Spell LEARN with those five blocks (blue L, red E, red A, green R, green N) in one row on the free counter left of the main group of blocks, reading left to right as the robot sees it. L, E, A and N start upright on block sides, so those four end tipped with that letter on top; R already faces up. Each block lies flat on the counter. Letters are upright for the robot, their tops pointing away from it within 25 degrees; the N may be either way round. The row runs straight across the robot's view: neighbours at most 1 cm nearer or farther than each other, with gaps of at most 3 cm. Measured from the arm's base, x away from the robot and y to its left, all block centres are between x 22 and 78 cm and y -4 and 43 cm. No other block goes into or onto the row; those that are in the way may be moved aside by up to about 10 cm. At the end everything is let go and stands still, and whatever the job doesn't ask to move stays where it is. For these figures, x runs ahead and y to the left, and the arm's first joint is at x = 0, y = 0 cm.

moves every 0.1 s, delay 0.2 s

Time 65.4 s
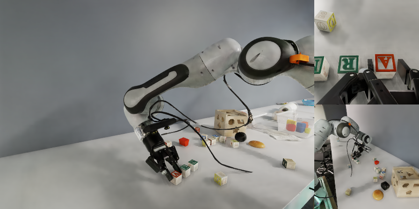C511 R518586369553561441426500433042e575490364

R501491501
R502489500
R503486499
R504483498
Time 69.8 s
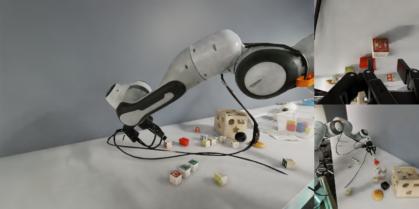C511 R510575432562570535450500587042e565492347

hold
hold
hold
hold
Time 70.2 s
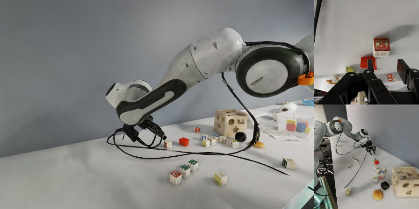C511 R510575432562571535450500587042e565491347

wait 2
R502507503500501500519
R505513504500501500519
R510521507500501500517
R514527509500501500507
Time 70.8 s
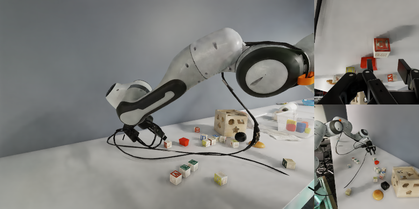C511 R510576432562571535451500587054e565491347

R515527509
R514525508
R511519507
R508515506
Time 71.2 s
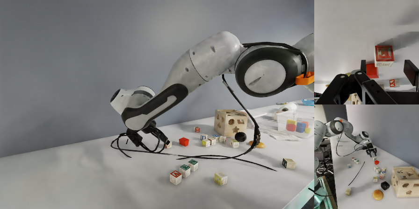C511 R514583434562571534451500587062e565491348

R505509505
R502505504
R501502503
R500501503
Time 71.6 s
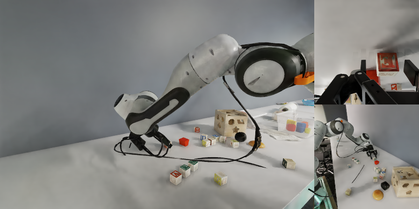C511 R516587435562571534451500587062e566492349

R500501503
R500501503
R500501503
R500501502
R500501502
R499501502
R499501502
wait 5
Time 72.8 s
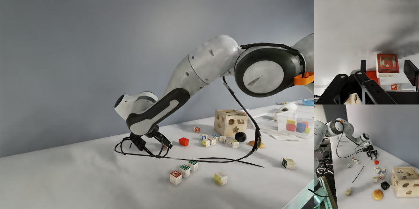C511 R517587435562571534451500587062e565492349

hold
hold
hold
hold
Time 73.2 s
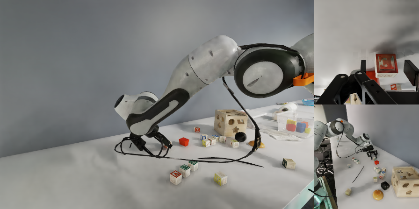C511 R516587436562571535451500587062e565492349

hold
hold
R501499498499500500460
R501499498499500500460
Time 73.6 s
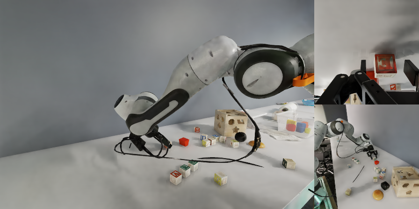C511 R516587436562571535451500587060e565492349

R501499498499500500460
R501499498499500500460
R501499498499500500461
R501499498499500500470
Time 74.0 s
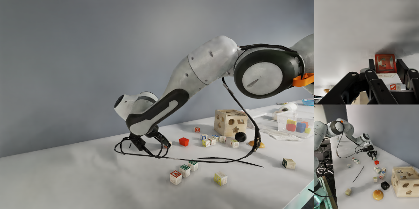C511 R516587436562571535451500587030e565492349

R501492498499500500470
R501484498499500500470
R501472498
R501462498
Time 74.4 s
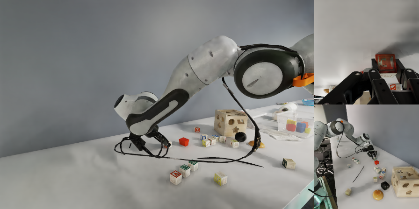C511 R516586436562571535451499587030e566491349

R501453490494497498490
R500448482489495497490
R497455464476488496490
R494465448464482496490
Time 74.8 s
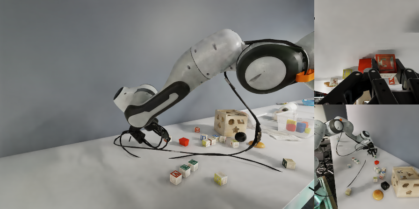C511 R516575436562571534450503586030e567488348

R492479435455477497490
R492488431451475498490
R492495431449473500490
R493498432449472502490
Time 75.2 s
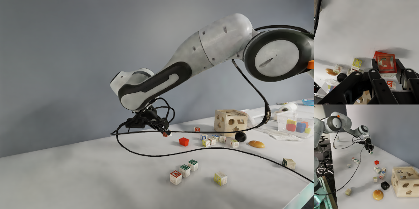C511 R514566419561577518434537566030e570484348

R492499432449471505490
R492498432449471507490
R492496432450471510490
R492495432450472512490
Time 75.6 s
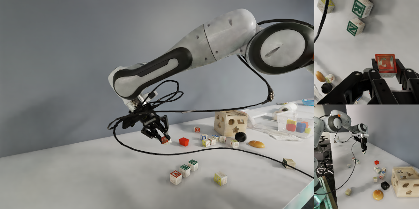C511 R511567398558581494421558518030e572482349

R492495432451472515490
R493496432451472516490
R495502434454474518490
R496508435455475519490
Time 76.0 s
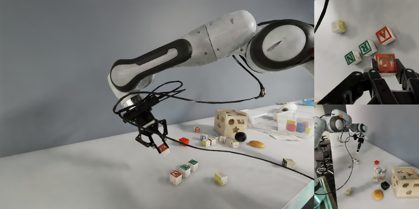C511 R507567378553579470417543465030e573482352

R498521448464481517490
R499532459472486514490
R499536476483493510490
R500536487490497506490
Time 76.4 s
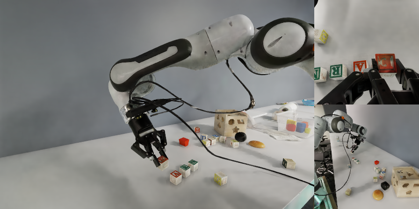C511 R506573361550572452426508434030e574483354

R501529495495500503490
R501522499497502502490
R503516502498502502490
R505513504499502502490
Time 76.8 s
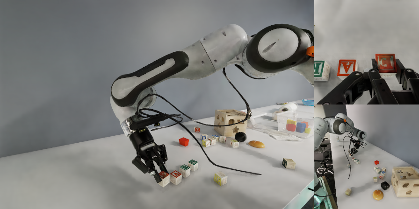C511 R507582359550570449427502431030e573485356

R506512505499502502490
R506512505
R504510504
R503507502
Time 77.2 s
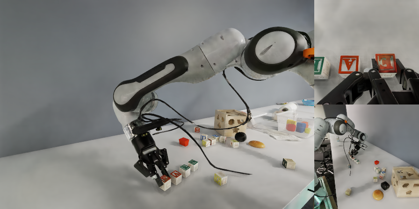C511 R508585360550570448427501432030e573486357

R501504501
R500503500
R500502500
R500502500
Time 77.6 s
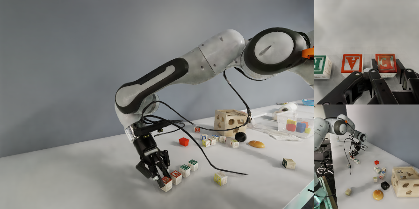C511 R509586361549569448427501432030e573486358

hold
hold
hold
hold
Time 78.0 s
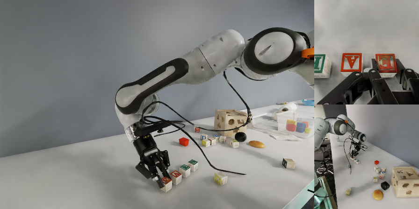C511 R509586361549570448427500432030e574486358

hold
hold
hold
hold
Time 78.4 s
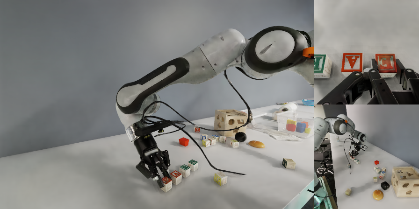C511 R509586361548570448426500432030e574485358

hold
hold
R499500499500501500514
R499500499500501500508
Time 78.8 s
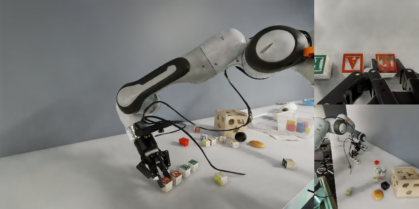C511 R509586361548570448426500432030e574485358

R499500499500501500508
hold
R499498500
R499497501
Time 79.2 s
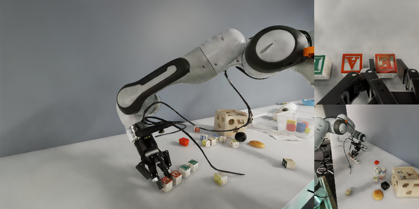C511 R509587361548570447426500433038e574485358

R499494501
R499491501
R499489501
R500487500
R501486500
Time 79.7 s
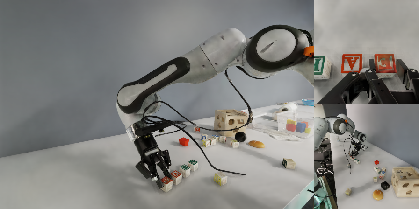C511 R509586361547571447426500433038e575484357

R502485499
R503485499
R503485499
R503484500
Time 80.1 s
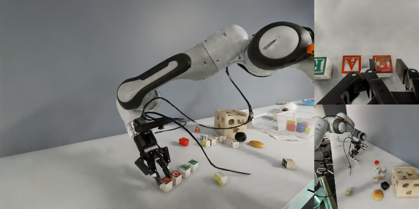C511 R508583361546572448426499433038e575483357

R503484500
R503479500
R503475500
R508468510504502497500
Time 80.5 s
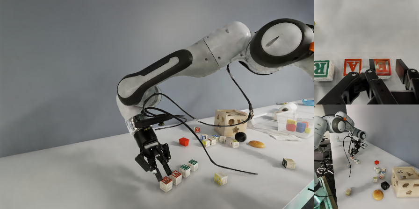C511 R508579361546572448426500433038e577481356

R514464520509504496500
R525467538518508494500
R537473553525511492500
R547482563531514492500
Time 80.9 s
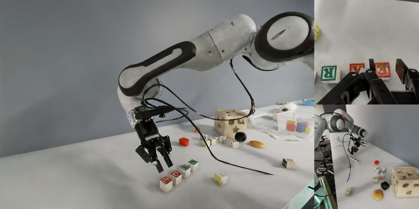C511 R511569367545575451421508439038e581475355

R551490567534516493500
R553496568535517494500
R553498567536518495500
R553499566536519496500
